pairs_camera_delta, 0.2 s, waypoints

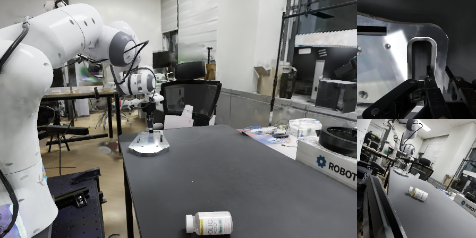R -148 67 1247, 5 96 27, -8 -26 96, 18. Camera 410, 0 -97 -25

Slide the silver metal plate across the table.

position x=+0 y=+2 z=-3 rotation rx=-0.4 ry=+0.4 rz=+0.1 grip=-18
